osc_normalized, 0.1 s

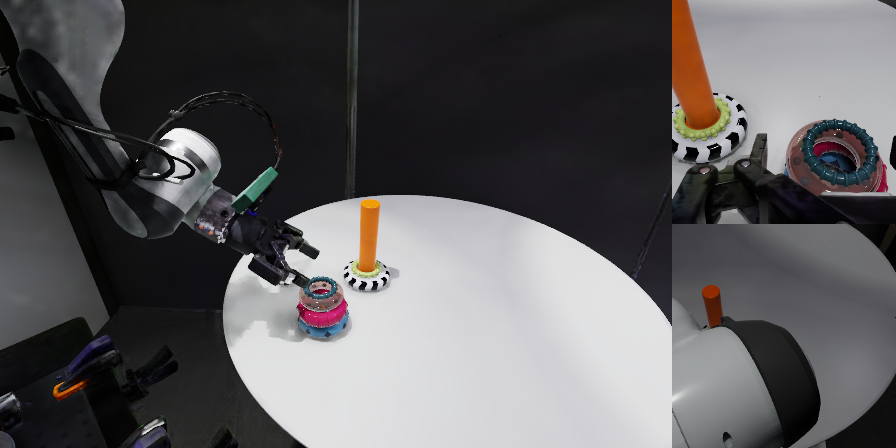R 529 -79 112, 52 -69 -51, -80 -60 1, 88. Camera 185 -493 500, 61 63 -48, 71 -70 -1

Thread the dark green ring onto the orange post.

[-0.002, -0.006, -0.012, 0.000, 0.000, 0.000, -1.00]
